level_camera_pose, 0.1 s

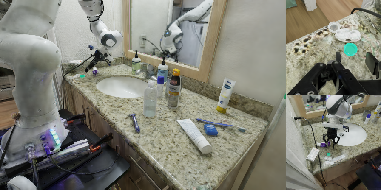R -391 322 1063, -71 70 -9, -13 -1 99, 48. Camera 382, 1 44 90, 100 -3 0
R402581516429570491487499599048

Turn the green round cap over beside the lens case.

R402580517429569491488500599048
